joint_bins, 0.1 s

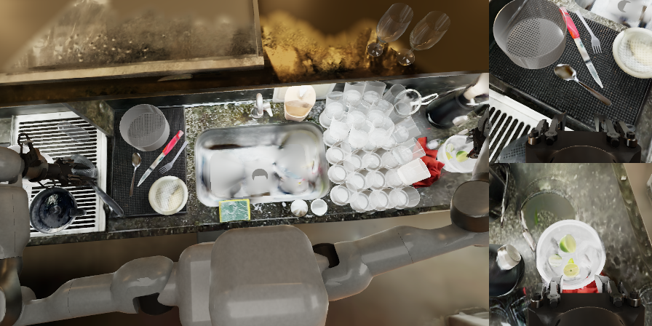R joints 85 26 -159 45 -160 -24 64, 341 -853 356, -4 -30 -95, -98 18 -2, 52. L joints 27 6 3 -84 -26 15 87, 356 521 366, 11 -37 -92, -90 -43 7, 45. Camera 111 -14 1377, 23 -2 -97, -8 -100 0

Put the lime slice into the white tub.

done
